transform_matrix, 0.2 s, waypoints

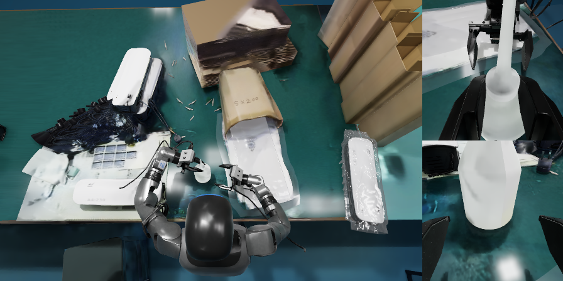R 268 -27 64, 25 95 -20, 97 -26 -2, 81. L 286 47 131, -21 -88 -42, -97 22 2, 26. Camera 7 -2 1007, 42 1 -91, -1 -100 -1
right matrix: 0.072 0.966 0.247 0.268 0.192 -0.256 0.948 -0.027 0.979 -0.021 -0.204 0.064; gripper: 0.081
left matrix: -0.076 -0.975 -0.210 0.286 -0.412 0.222 -0.884 0.047 0.908 0.019 -0.418 0.131; gripper: 0.026

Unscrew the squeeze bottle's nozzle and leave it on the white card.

right matrix: 0.070 0.968 0.241 0.273 0.196 -0.250 0.948 0.004 0.978 -0.019 -0.207 0.061; gripper: 0.082
left matrix: -0.073 -0.975 -0.210 0.286 -0.411 0.222 -0.884 0.047 0.908 0.022 -0.417 0.131; gripper: 0.000
